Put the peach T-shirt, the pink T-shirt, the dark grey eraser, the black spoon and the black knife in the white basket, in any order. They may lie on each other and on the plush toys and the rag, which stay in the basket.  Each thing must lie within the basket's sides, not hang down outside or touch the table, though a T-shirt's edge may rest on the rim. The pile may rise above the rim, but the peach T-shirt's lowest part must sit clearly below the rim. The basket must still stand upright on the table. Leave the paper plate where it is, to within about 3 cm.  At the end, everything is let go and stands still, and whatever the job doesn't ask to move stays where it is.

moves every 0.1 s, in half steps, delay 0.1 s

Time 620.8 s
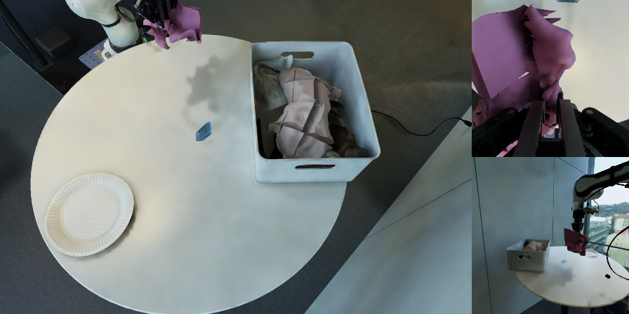C562 R456631407499600499438499421014e375575494

R509482507
R504492502
hold
R500504500
R498504500
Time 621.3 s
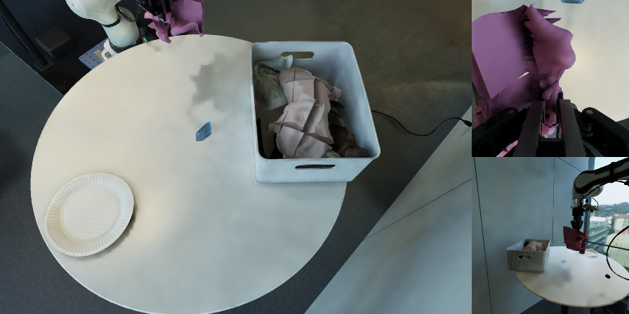C562 R458628408499600500439500421014e376574493

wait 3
R522492484500496498490
R546482469500490498490
R551480464500490500490
R566476451500486500490
R573474444500482500490
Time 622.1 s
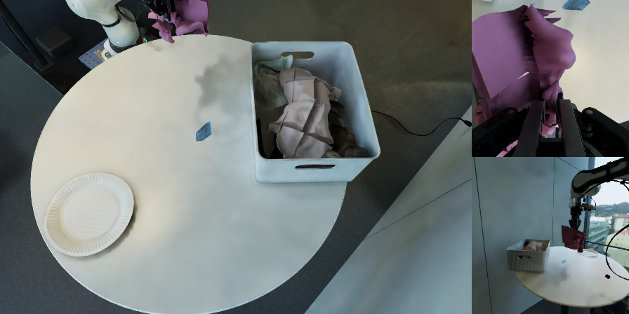C562 R463626405500600500441500419014e380573489

R582468439500480500490
R566474450500484500490
R567472448500484500490
R569470448502482500490
R575464444502480500490
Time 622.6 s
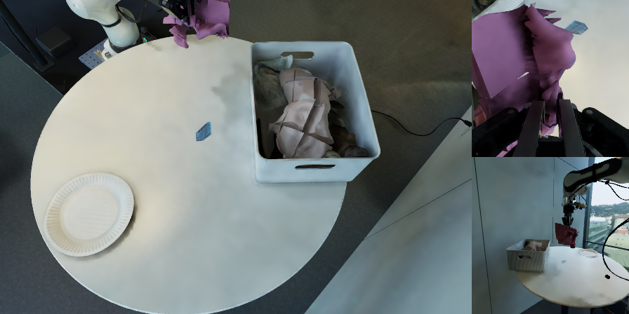C562 R475622397500600499448499414014e390570480

R560470455502482500490
R564472449502482502490
R567474448502482502490
R576470441502480500490
R562476451502484500490
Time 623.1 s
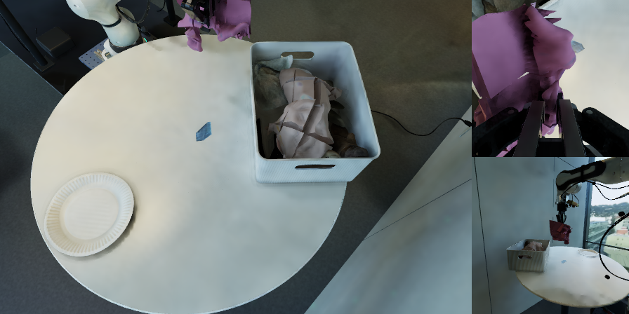C562 R487617389500600499457499410014e401570471

R567478446500482498490
R571480444496482498490
R578478439495480495490
R562482449494484497490
R567486448493484493490
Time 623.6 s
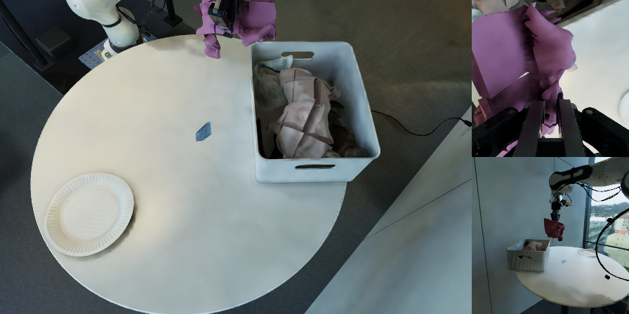C562 R499614381503600497465498406014e412572462

R571488444489484491490
R580486437486484486490
R567488446487486488490
R571494442485486488490
R578496439484484486490
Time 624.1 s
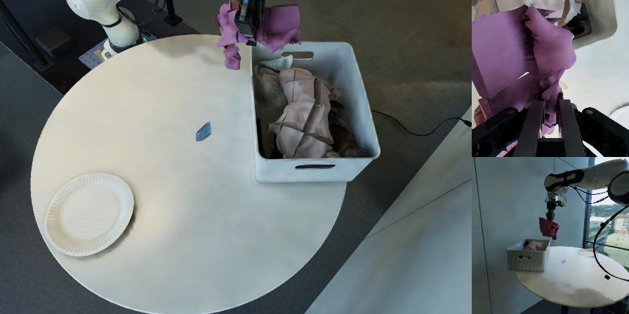C562 R510613373508599492471495404014e420575457

R587496432480482483490
R571498444484486486490
R571506446484484486490
R575514444484484486490
R579518443482482486490
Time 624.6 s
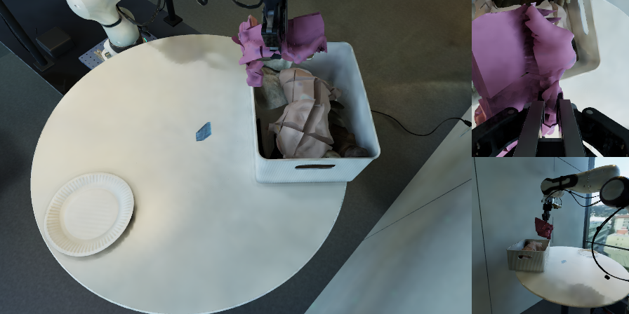C562 R523614365517597484478488403014e425578453

R568542454491486493490
R557564464500490502490
R548578471505492507490
R537560476503494506490
R536560486505494507490
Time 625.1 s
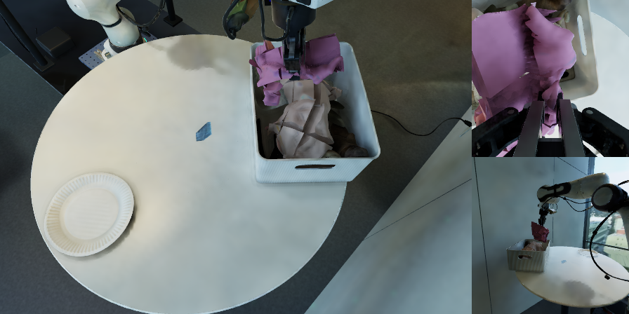C562 R532626360517597485482488402014e432582448

R536560498507494507490
R530548504507496507490
R543548513503496504490
R554544523
R564542534500498498490
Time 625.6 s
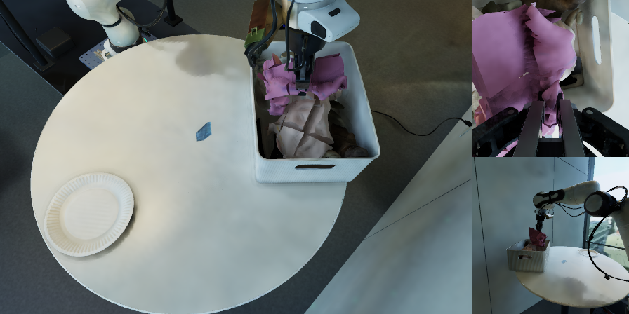C562 R538637362513599489485491402014e438587445

R570538537
R556526523
R550522518497502496490
R545516513497502494490
R543512511497502494490
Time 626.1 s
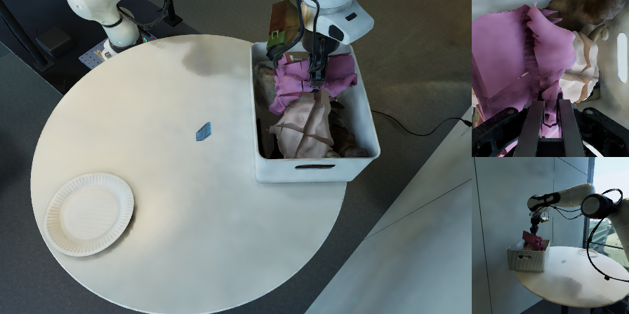C562 R548643370513599491486493401014e442589446

R532508506497502496490
R530506504495502495490
R528504501495502495490
R528504501495502495490
R526504503495502495490
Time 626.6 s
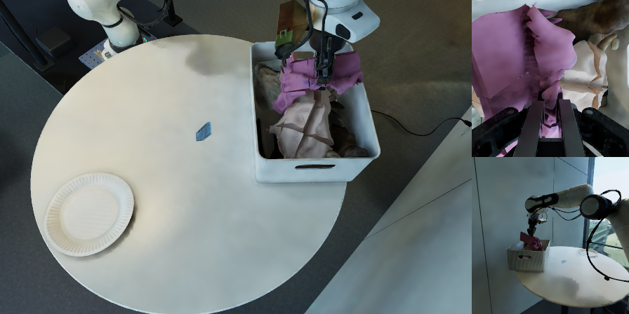C562 R552645373515599491486493401014e444590446

R524504501495502495490
R524504501495502495490
R522504501495502495490
R518504498495502495490
R515502494
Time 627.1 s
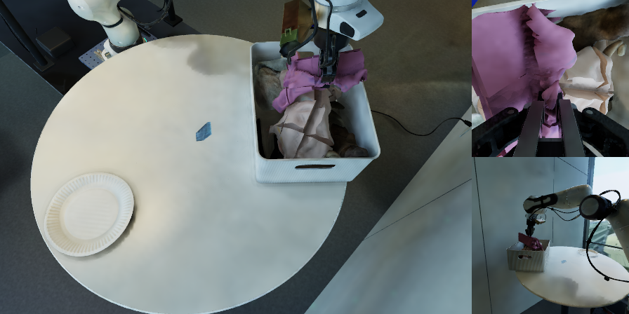C562 R555646375516598491485493401014e444591447

R511502491
R507502491
R507500491
R507500491
R505502493
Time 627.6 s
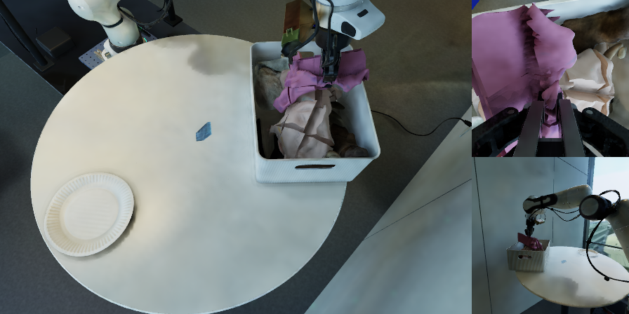C562 R556646375517598490485493401014e445591447

R501502494
R498502496
R496502498
hold
hold
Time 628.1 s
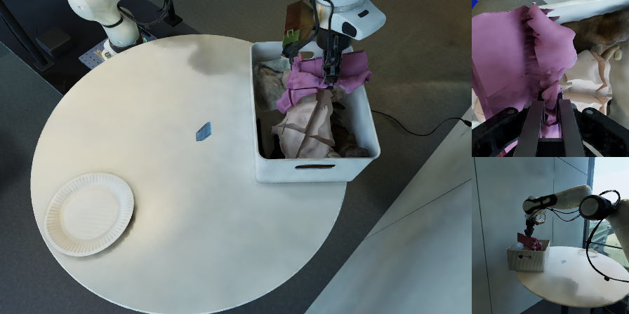C562 R557646374517598489484491402014e445591447

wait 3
R498498502
R498498502
R498498502
R498498502502500500533
R498498502502500500533
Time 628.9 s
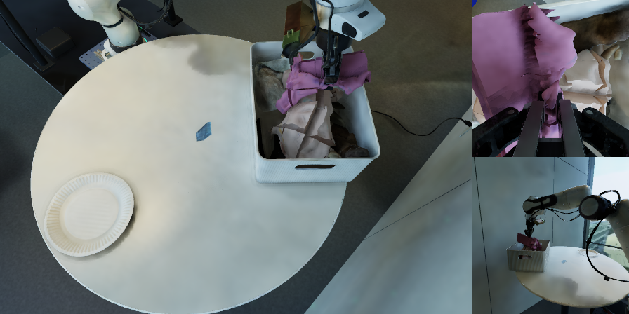C562 R557646374517598489484491402014e445591447

R498498502502500500533
R498498502502500500525
R498498502502500502517
R498500502502500502508
hold
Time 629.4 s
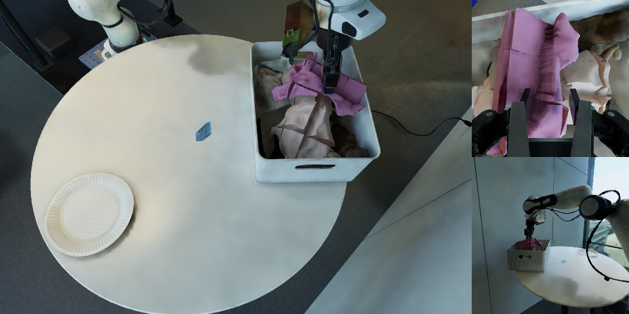C562 R557646374517598488484491402048e445591447

hold
hold
hold
hold
hold
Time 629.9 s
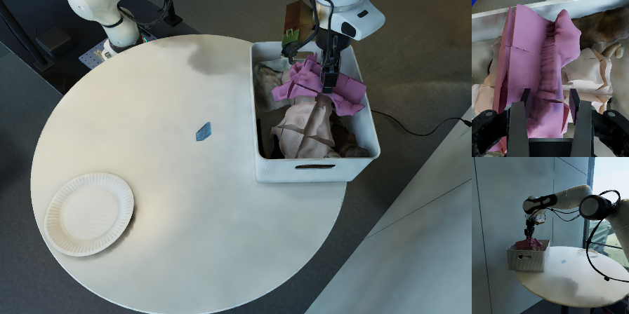C562 R556646375516598489484492402048e445591447

hold
R504476498
R504452498
R500422498
R496402500
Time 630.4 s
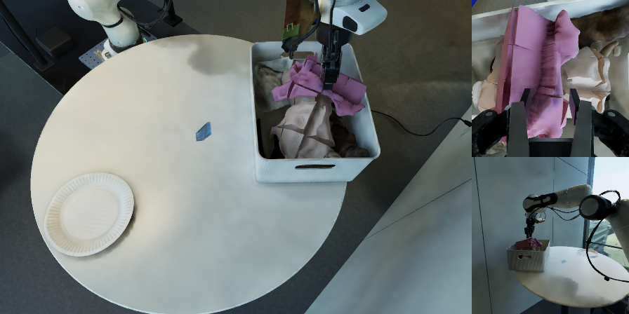C562 R555640375516598489484492402048e444590447

R480400502497498496523
R465404504495498493523
R451426508495498493538
R438442515497496496529
R448468516498496498520
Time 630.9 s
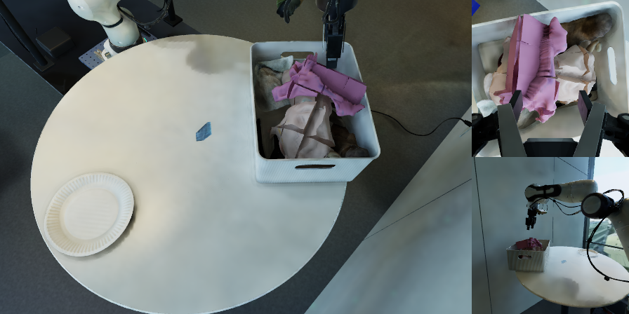C562 R551622375520597487483490402076e442588448

R460490513498496500511
R475506511
R485514506
R492514503
R494510501498494500500
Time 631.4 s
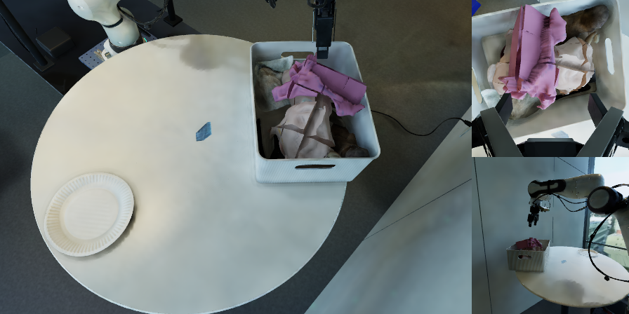C562 R547620377519597487483490402088e437584450

R494508501
R494506501
R496506502
R498506500
R498504498
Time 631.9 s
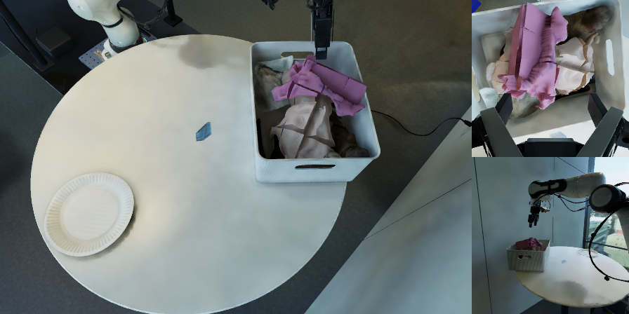C562 R546621377520597487485490402088e436583451

hold
hold
hold
hold
hold
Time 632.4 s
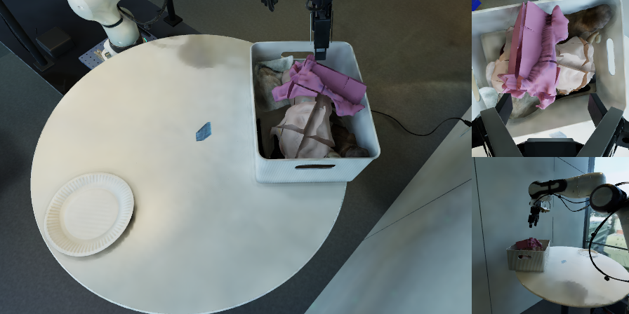C562 R546621377520597487485490402088e435583451

hold
hold
hold
hold
hold
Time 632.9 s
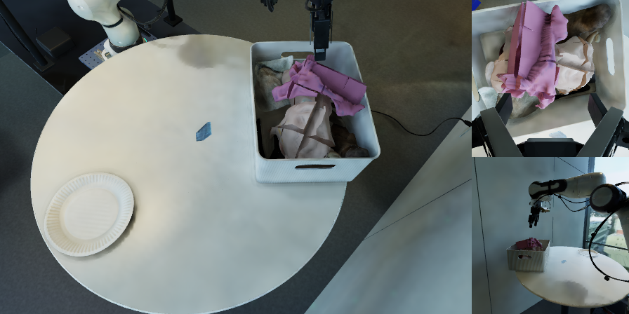C562 R546621377520597487485490402088e435583451

hold
hold
hold
hold
hold
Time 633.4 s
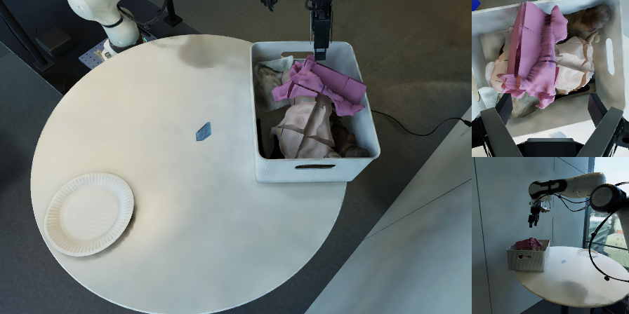C562 R546621377520597487485490402088e435583451

done
